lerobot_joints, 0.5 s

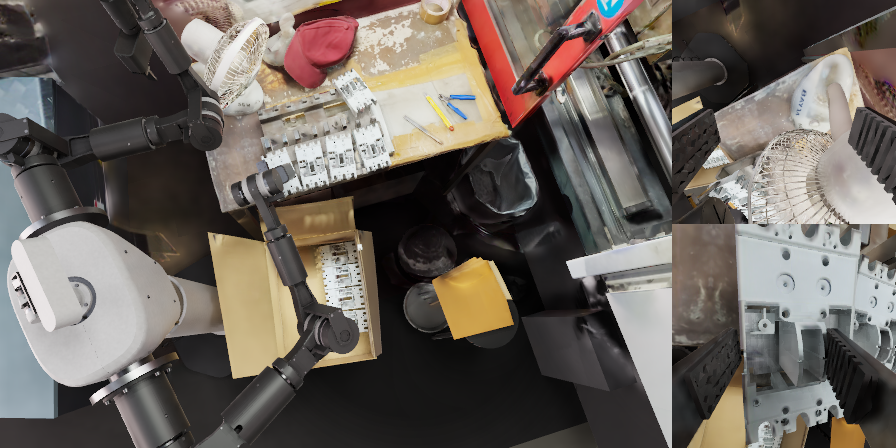R joints -16 106 21 -73 49 88 -5, 465 136 119, 34 28 -89, 94 -15 31, 52. L joints -2 107 -119 -99 110 151 -44, 341 501 292, -1 -2 -100, 65 76 -2, 80. Camera 413 -279 1342, 10 17 -98, 86 -51 0
{"right_j1.pos": -16.0, "right_j2.pos": 105.6, "right_j3.pos": 20.7, "right_j4.pos": -73.0, "right_j5.pos": 49.5, "right_j6.pos": 88.2, "right_j7.pos": -4.6, "right_grip.pos": 64, "left_j1.pos": -2.1, "left_j2.pos": 106.9, "left_j3.pos": -118.9, "left_j4.pos": -98.5, "left_j5.pos": 110.3, "left_j6.pos": 150.8, "left_j7.pos": -44.1, "left_grip.pos": 100}

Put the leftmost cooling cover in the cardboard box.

{"right_j1.pos": -10.7, "right_j2.pos": 98.9, "right_j3.pos": 25.6, "right_j4.pos": -75.3, "right_j5.pos": 61.1, "right_j6.pos": 90.9, "right_j7.pos": -26.1, "right_grip.pos": 13, "left_j1.pos": -2.1, "left_j2.pos": 106.9, "left_j3.pos": -118.9, "left_j4.pos": -98.5, "left_j5.pos": 110.3, "left_j6.pos": 150.8, "left_j7.pos": -44.1, "left_grip.pos": 100}
